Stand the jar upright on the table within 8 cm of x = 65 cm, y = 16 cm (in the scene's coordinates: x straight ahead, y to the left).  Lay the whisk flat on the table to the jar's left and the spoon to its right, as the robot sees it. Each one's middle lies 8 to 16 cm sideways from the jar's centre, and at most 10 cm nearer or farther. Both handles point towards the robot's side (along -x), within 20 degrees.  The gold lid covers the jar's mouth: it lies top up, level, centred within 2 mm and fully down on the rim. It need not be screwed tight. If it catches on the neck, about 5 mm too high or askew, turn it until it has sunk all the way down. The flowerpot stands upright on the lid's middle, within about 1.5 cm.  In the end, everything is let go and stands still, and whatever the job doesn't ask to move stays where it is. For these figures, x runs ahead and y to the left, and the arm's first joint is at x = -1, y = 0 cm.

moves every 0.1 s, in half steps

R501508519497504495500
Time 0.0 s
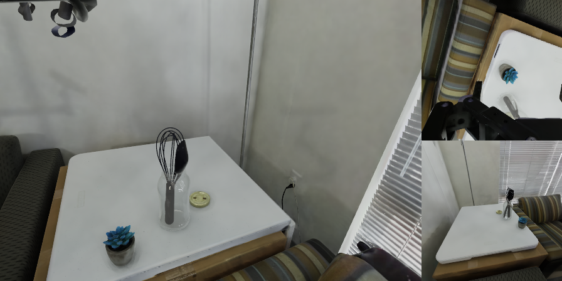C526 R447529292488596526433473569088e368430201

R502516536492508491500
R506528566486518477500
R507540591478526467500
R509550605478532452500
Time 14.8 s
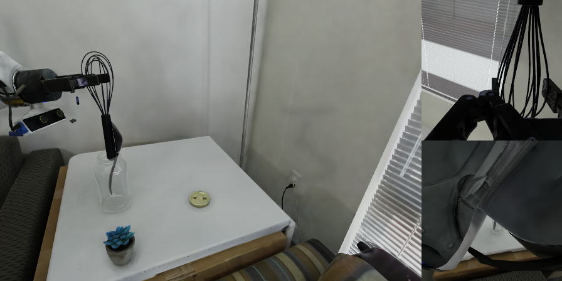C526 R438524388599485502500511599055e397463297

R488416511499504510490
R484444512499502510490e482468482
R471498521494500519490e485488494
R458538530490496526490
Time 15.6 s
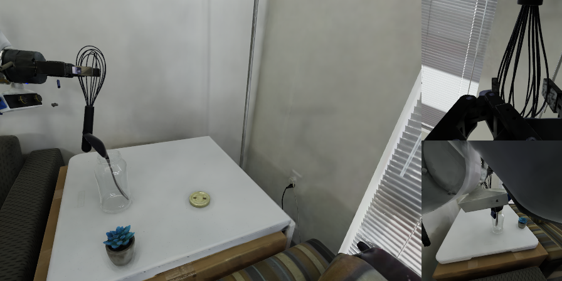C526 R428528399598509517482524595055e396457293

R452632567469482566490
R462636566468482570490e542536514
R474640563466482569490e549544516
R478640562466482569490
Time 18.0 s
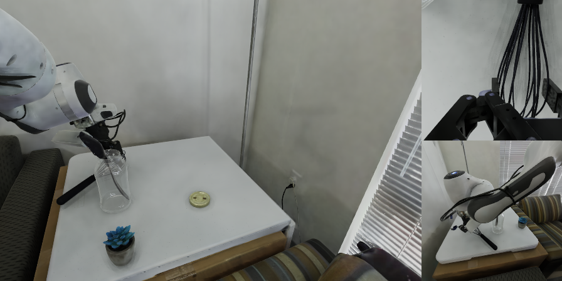C526 R419611423524596512411517542055e414505304

R520498510500508500490
R521490508500506500490
R515488504
R507492498
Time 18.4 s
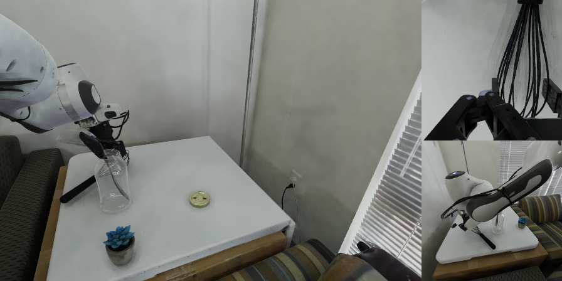C526 R422611425524596512412516545055e412507304

R499496496
R495500495
R495500495
R497500497
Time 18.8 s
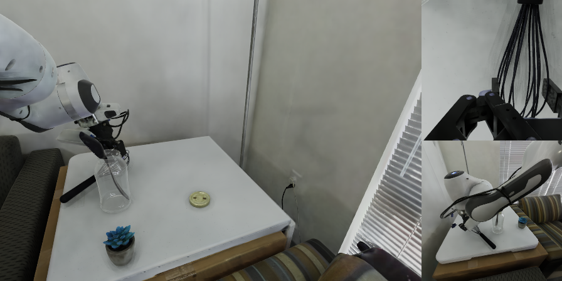C526 R421610425525596511413517545055e412507305

hold
hold
R497504503500498506490
R495508509499494512490
R495518511500494515490
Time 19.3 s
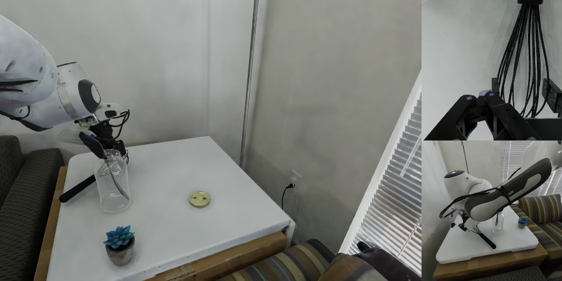C526 R421611425522597511411516543055e412508305

R499528510501496513490
R502526507502498509522
R502520507500498506522
R502512507503500505522
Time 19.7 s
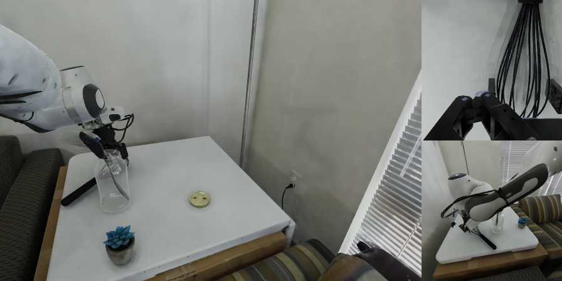C526 R421614425519598510410513542066e412511305

R500506508503500503515
R500478508503500503505e498480501
R500452506e504458499
R500432508503502497500
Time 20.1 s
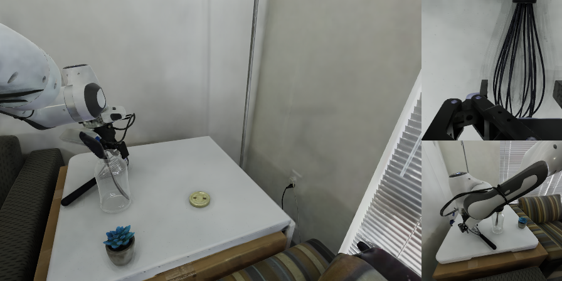C526 R420611426515598511410509542076e411510305

R500418506505504491500
R484410491509510476500
R472406473513520462500
R472408446526530445509
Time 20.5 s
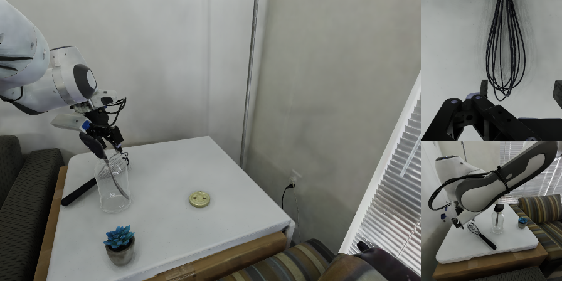C526 R415599428523596514413514547077e410499305

R476410423538536434509
R489426399549536431510
R507448402540526447500
R517454390546524449500e446358464
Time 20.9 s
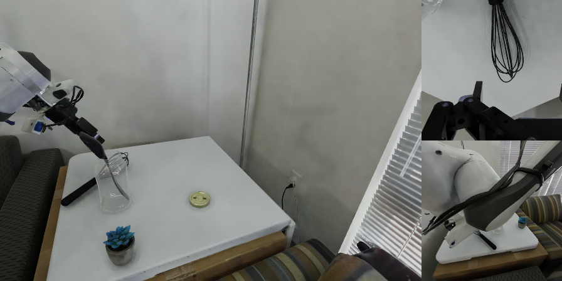C526 R409589421553581525428527564088e403481304

R524454380553524446500e431372464
R519450368561526440500
R507444359566524438500
R502440357570522437500
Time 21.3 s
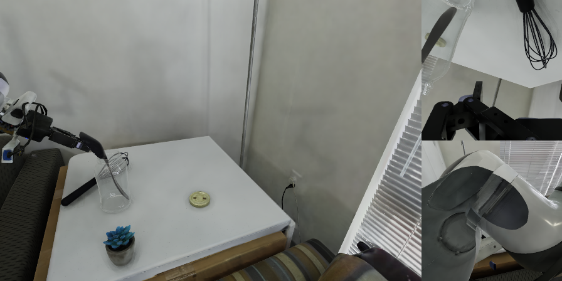C526 R410585406578554533447526581088e393471302

R501438359572518437500
R500442361571514439500
R502446370568510445500
R501450380565506448500
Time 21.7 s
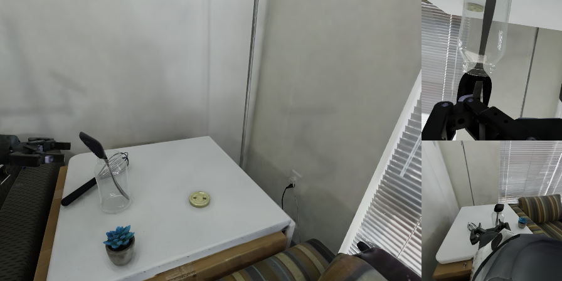C526 R408577386593515533465512593088e379469303

R504462406551502459500
R511474426540500468500
R531486459526498482500
R550492485517498492500
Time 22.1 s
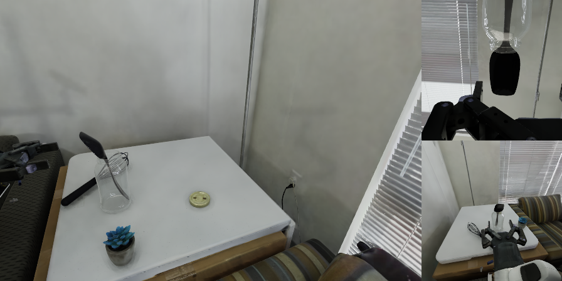C526 R408572376594493532468501595088e373473304

R547496495509498498500
R535498500506496500500
R522500502506494502500
R514502502503492503500
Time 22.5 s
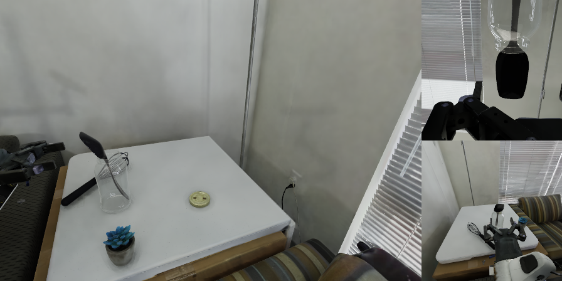C526 R412572375595491530469499595088e374474304

R512502503503492503500
R512502503503492503500
R512502501503494503500
R511504499501494502500
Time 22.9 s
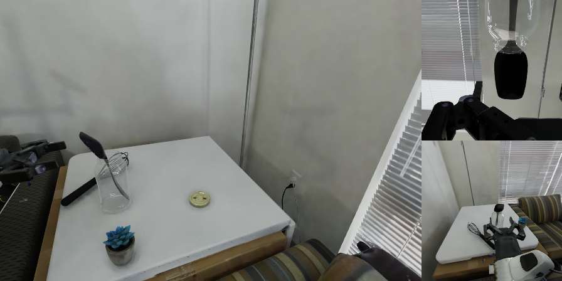C526 R413572376594490532468498595088e374474304

R507504498
hold
hold
hold
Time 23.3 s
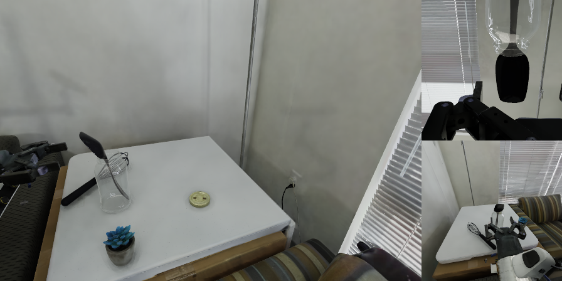C526 R414572375594491533466497594088e375473304

hold
hold
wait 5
R524500509
R549498516499500502500
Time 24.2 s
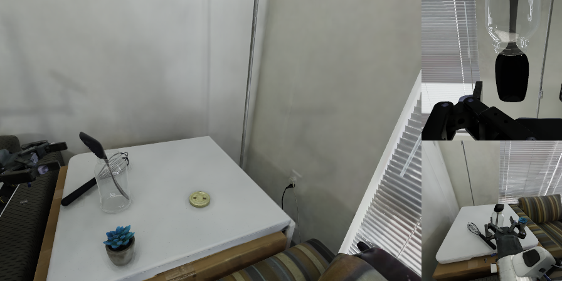C526 R414572376594491534466497594088e375472304

R580496527
R601492533
R597490532
R581490529e556500500
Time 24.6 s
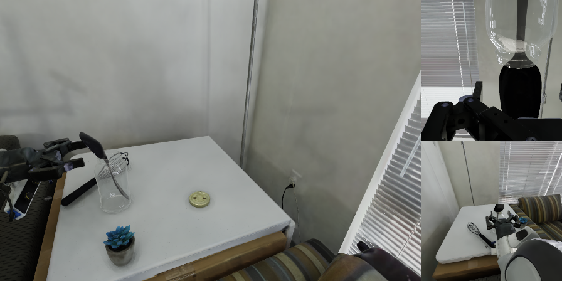C526 R428571379594492534465497594088e380471303

R548494522e546504501
R520498516
R503502511498502501460
R495502509498502501460
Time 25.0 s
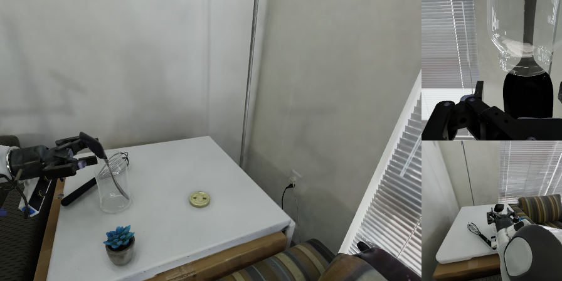C526 R433570381594492534465496594080e385471303

R495502509498502499460
R500500508498504499460e528512504
R505500505500504500460e532514503
R510502501501504498460
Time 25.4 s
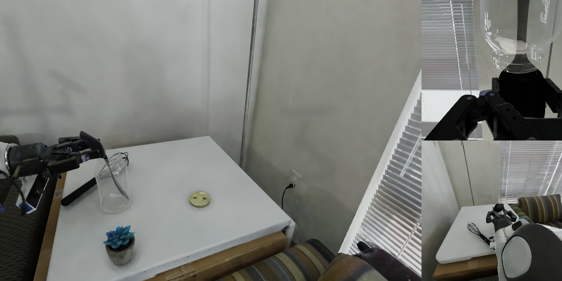C526 R432570382594494534466497594054e387471303

R507480491501502496460
R497454482501502496460
R486414477
R482378474e508404444
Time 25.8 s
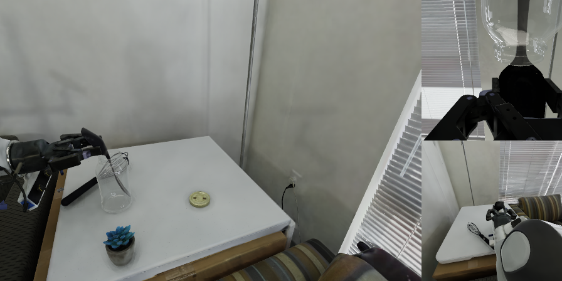C526 R432566382594492533467496594054e389469302

R482352470e505382424
R483340464
R486338463
R482342460
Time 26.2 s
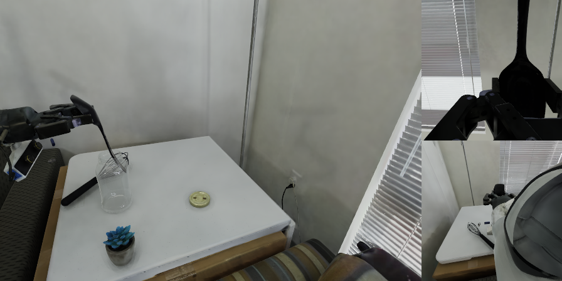C526 R430544382594490532467496594054e390456293

R482350462
R481356465496498505490
R495372467490496514490
R507394467485494525490
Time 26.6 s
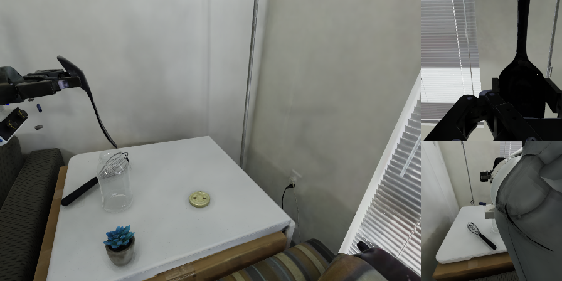C526 R428524382594493533467497594054e388443280

R531432465470490546490
R548460462459486563490
R559494463452484574490
R562514464451482577490
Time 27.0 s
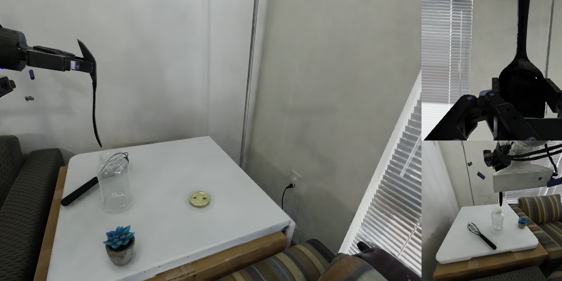C526 R437520382589528536461506592054e388432263

R559546469451482575490
R554570478454482574490
R548594491456484573490
R546606505459484571490
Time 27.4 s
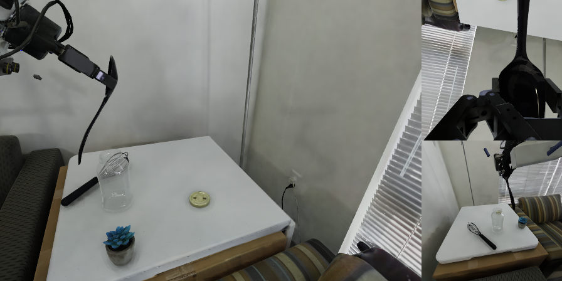C526 R448529377569567529450514585054e392430257

R545622517462484568490
R544634527464484567490
R543646531467486563490
R542652535470486562490
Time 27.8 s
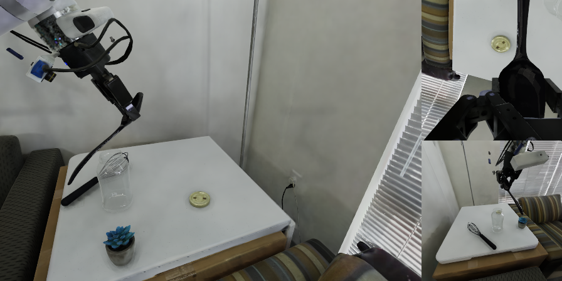C526 R457548376542589516439515578054e405437264

R538658536471488558490
R536660535470490554490e610622588
R532664534472492552490e601638589
R529668535474492549490
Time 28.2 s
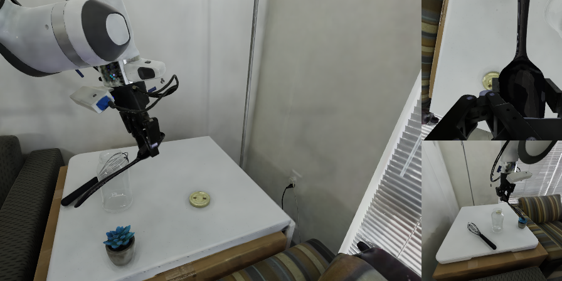C526 R464572377517598502431510571054e422452274

R530672534475494545490
R533676530475494543490
R531670530479496538490
R527662531480498534490
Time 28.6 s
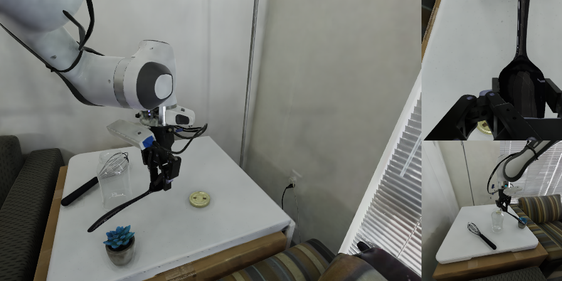C526 R470597376498599489425505566054e433475284

R512632532487500523490
R500604535494502513490
R490560535496504505490
R487522530
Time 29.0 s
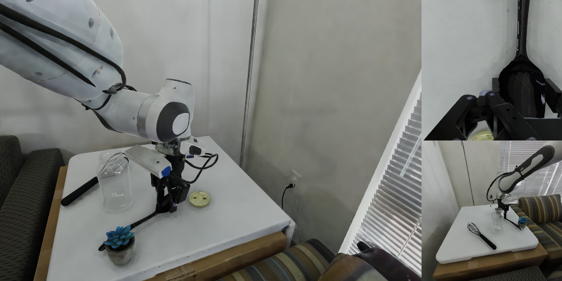C526 R472615378490599486425502566054e435494289

R489496524
R490484520
R489486516
R487490511
